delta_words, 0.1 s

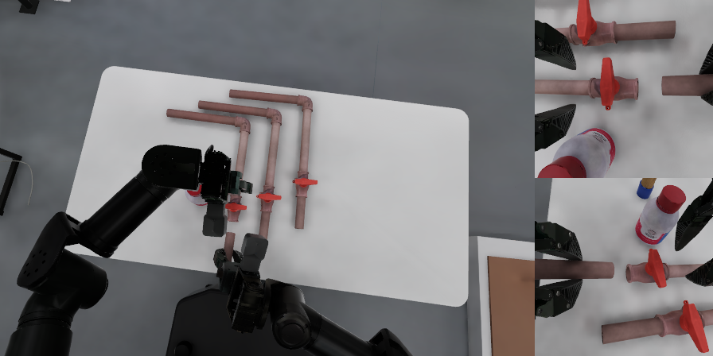R -106 903 -18, -27 88 40, 92 36 -17, 25. L -92 899 160, 7 99 7, -99 7 10, 50. Camera 964, 0 98 21, 100 0 0

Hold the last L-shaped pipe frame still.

R left 3 down 4 near 3 tipnear 1 cw 1 close 25 L down 6 away 2 tipaway 1 cw 1 close 1
